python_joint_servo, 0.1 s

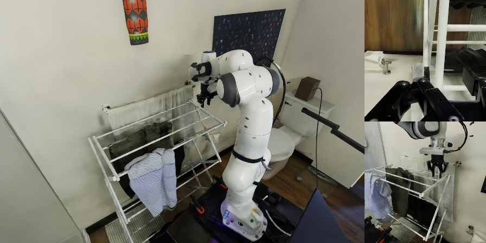R joints 0 5 -34 -111 2 117 -27, 480 -324 294, -1 -1 -100, 15 99 -1, 46. Camera -177 556 964, 56 -57 -60, -71 -70 0
arm.servo_j([-0.008, 0.089, -0.596, -1.945, 0.031, 2.034, -0.480])
arm.gripper.move(0.046)

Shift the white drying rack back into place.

arm.servo_j([-0.010, 0.096, -0.597, -1.942, 0.053, 2.034, -0.494])
